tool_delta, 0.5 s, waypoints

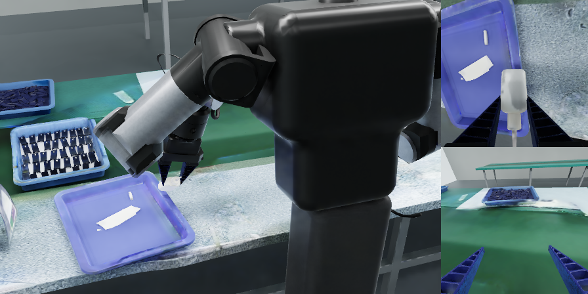R 253 750 1567, -43 27 86, 90 3 44, 103. L -126 787 1172, -28 96 6, 92 25 31, 41. Camera 888, 0 50 86, 100 0 0

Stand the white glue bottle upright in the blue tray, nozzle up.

L451404518495451545459
